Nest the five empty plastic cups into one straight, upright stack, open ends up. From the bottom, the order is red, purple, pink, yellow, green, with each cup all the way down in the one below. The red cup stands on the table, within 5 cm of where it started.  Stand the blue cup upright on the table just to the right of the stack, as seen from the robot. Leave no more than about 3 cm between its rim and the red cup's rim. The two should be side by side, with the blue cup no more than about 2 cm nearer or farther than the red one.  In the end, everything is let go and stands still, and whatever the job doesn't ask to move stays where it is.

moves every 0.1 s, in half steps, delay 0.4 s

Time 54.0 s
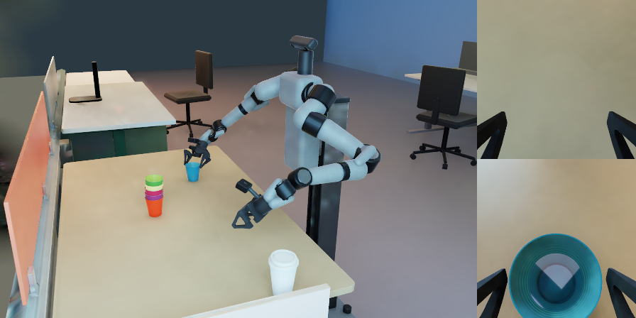C520 R441696762466565432411501546088e528609784 L500674578434567534546500589089e610628605

R503502499500500500490
R503502499500500500495
R503502499501500498495
R503474499501500498495
R503446499500500500505
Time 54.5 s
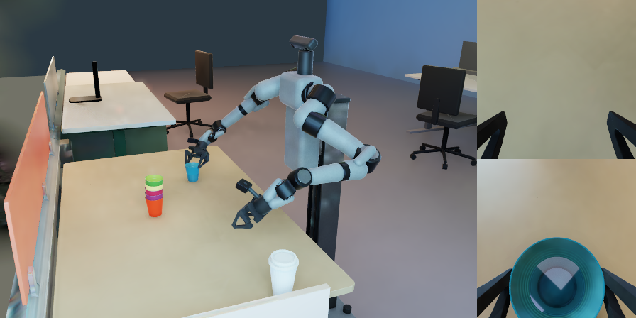C520 R441696762466564432411501545076e527609784 L500674578434567534546500589089e610628605

R476424469
R455420439
R438430400
R431448394
R427464386
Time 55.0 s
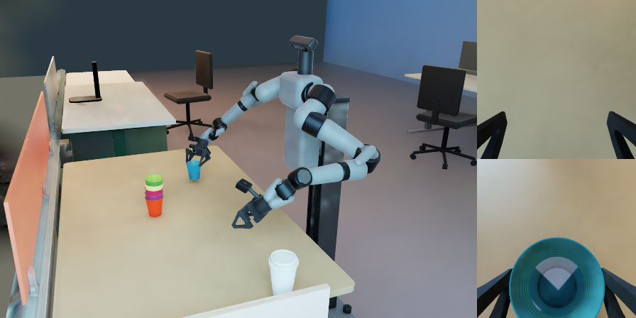C520 R442691760467565432411503546076e526604786 L500674578434567534546500589089e610628605

R428468378494502504500
R424468375494500504500
R423468374496500505500
R420472382496500505500
R424478383496500505500
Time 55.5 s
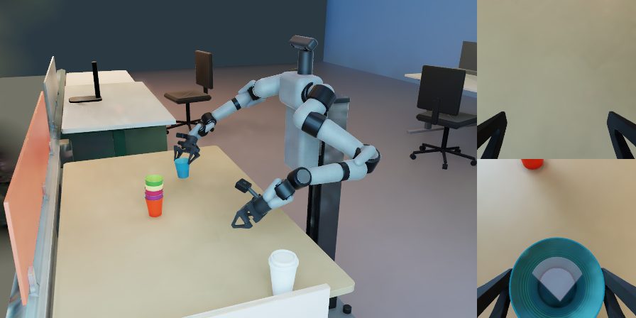C520 R429683738467567434411502546076e522605783 L499674578434567534546500589089e610628605

R428488383
R431494379
R441504397
R451510411
R472520451
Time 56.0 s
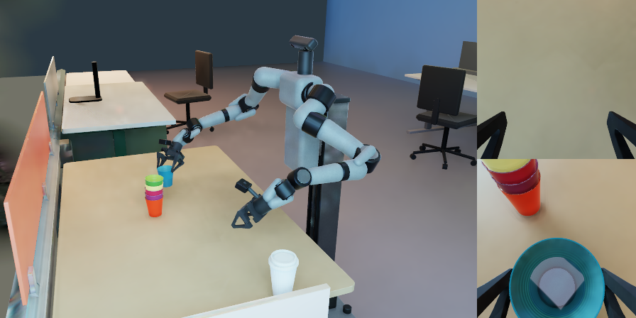C520 R413682710466566433411501546076e511618766 L499674578434567534546500589089e610628605

R488522477
R495510496
R492498506
R491484503
R490484505
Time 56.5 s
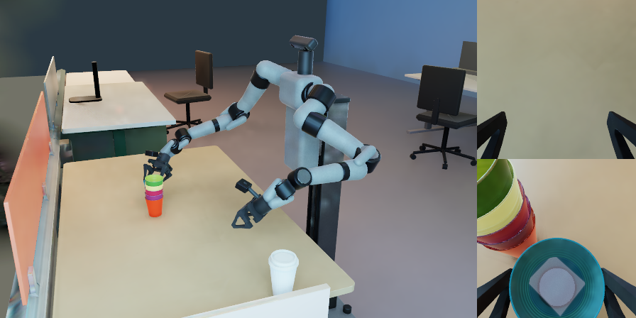C520 R404688689466566432411502546076e500622746 L500674578434567534546500589089e610628605

R490486505
R491486503
R492488504
R495492503
R499496502
R498494499
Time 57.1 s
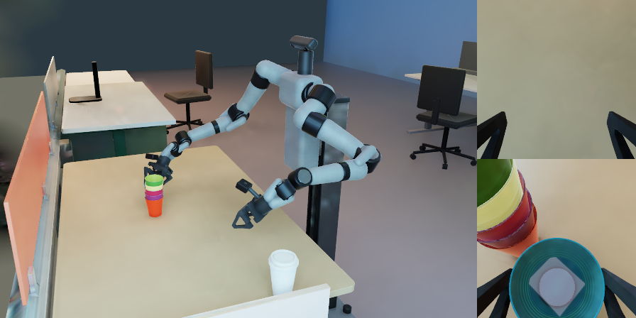C520 R404690689467566432411502545076e500622744 L500674578434567534545500589089e610628605

hold
R501510496
R502524492502502501500
R505532491
R505532485
R501522492
R499514496
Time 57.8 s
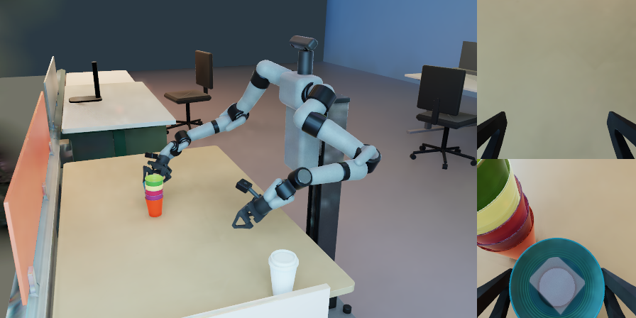C520 R403690690466565432411501546076e499622744 L500674578434567534545500589089e610628605

R499504497499500502515
R501504498500500500515
R502504501500500500511
R504506499
R506506500
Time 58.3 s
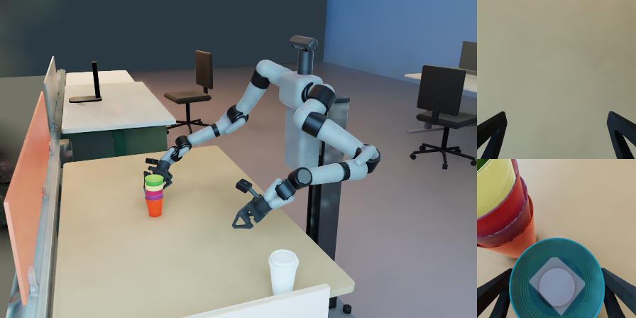C520 R403696688466565433411501546076e499623739 L500674578434567534545500589089e610628605

R506508500
R506506500
R504480501
R503454503
R520446542
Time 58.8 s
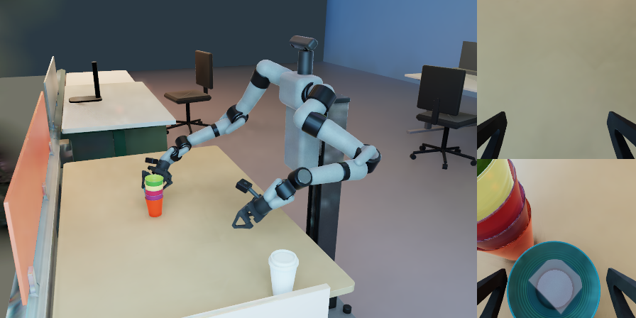C520 R403695688465564432411500546089e499623740 L500674578434567534545500589089e610628605

R535456585
R552488618505504497500
R561512623506504494500
R552514605506504496500
R540502584
R528498557
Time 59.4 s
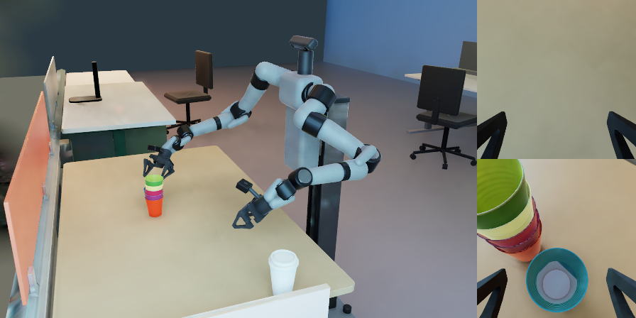C520 R405682691465562429410499544089e502622752 L500674577434567534545500589089e610628605

R522500541
R512502521
R504498506
R498494499
R498494499
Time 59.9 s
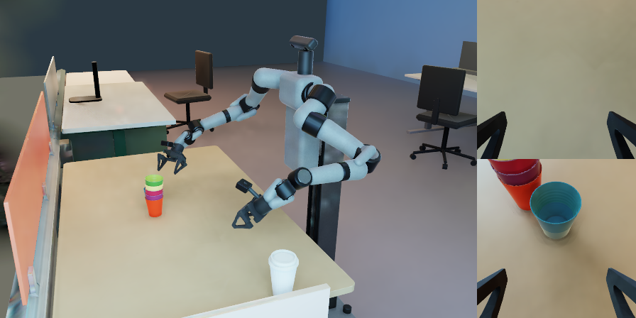C520 R417684715466566433411500545089e513617770 L500674578434567534546500589089e610628605

R498494499
R498494499
R500496500
hold
hold
hold
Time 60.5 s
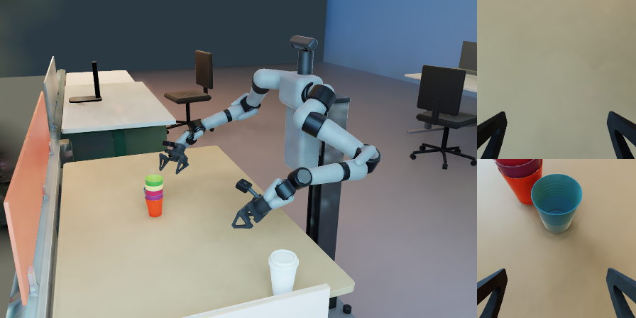C520 R418685717466566433411501546089e514617771 L500674578434567534546500589089e610628605

hold
hold
hold
hold
hold
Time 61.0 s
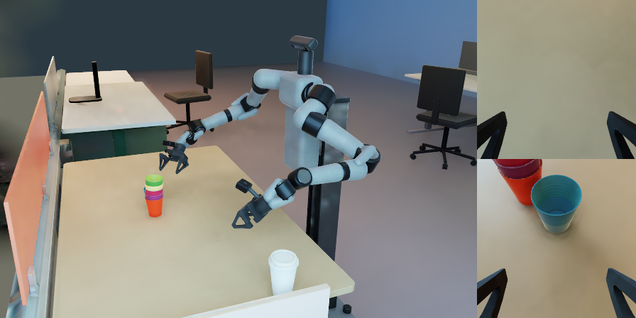C520 R418685717465565433411500546089e514617771 L500674578434567534546500589089e610628605

hold
hold
hold
hold
hold
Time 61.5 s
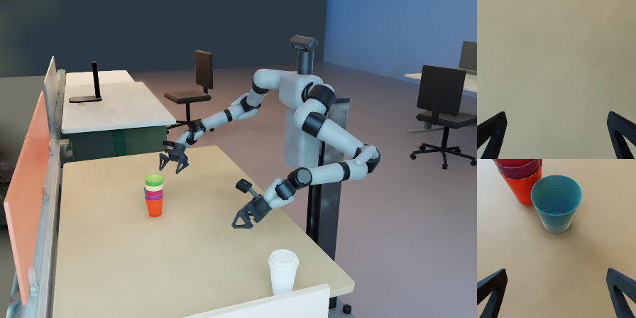C520 R418685717465565433411500546089e514617771 L500674578434567534546500589089e610628605

hold
hold
hold
hold
hold
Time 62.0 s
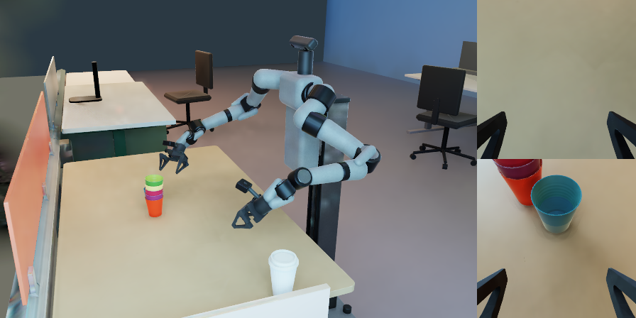C520 R418685717465565433411500546089e514617771 L500674578434567534546500589089e610628605

done
